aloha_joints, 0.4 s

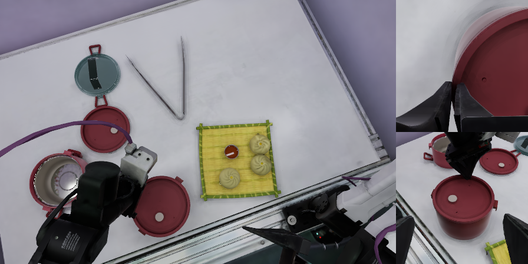R joints 121 47 30 18 72 -2, 30 -36 278, 66 75 0, 75 -66 1, 81. L joints -35 70 48 -38 8 11, 214 138 112, 32 -39 -86, -74 -67 3, 8. Camera 156 -4 755, 22 -8 -97, -34 -94 0
[-0.604, 1.213, 0.832, -0.662, 0.139, 0.195, 0.09, 2.105, 0.822, 0.522, 0.320, 1.255, -0.036, 1.00]

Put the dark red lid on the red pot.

[-0.604, 1.215, 0.833, -0.659, 0.140, 0.195, 0.22, 2.105, 0.822, 0.522, 0.320, 1.255, -0.036, 1.00]
